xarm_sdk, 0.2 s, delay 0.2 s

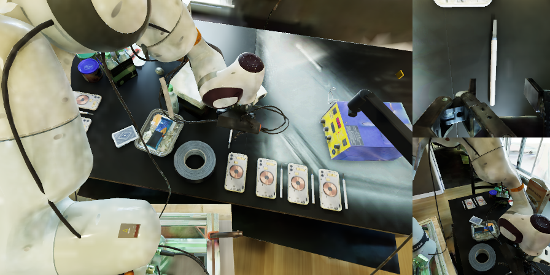R 412 -319 62, 2 -1 -100, 19 98 0, 61. Camera -10 -188 809, 44 -3 -90, 0 -100 4
arm.set_servo_cartesian([412.4, -319.3, 61.8, -179.8, 1.5, 168.9])
arm.set_gripper_position(585)

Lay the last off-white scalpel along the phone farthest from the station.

arm.set_servo_cartesian([413.0, -324.2, 53.6, -179.7, -0.4, 168.2])
arm.set_gripper_position(580)
